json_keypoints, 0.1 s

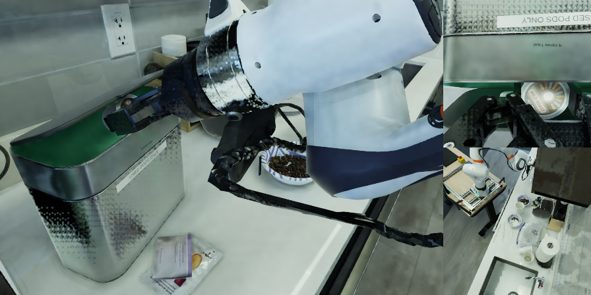R 457 523 221, 72 51 -47, -58 82 0, 51. Camera 78 571 401, 75 -38 -54, -45 -89 1
{"arm": {"points": [370.9, 462.1, 278.0, 477.5, 494.4, 221.1, 436.9, 552.0, 221.3]}}

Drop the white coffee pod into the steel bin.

{"arm": {"points": [372.7, 464.0, 280.5, 469.4, 510.4, 223.6, 448.2, 540.3, 223.8]}}
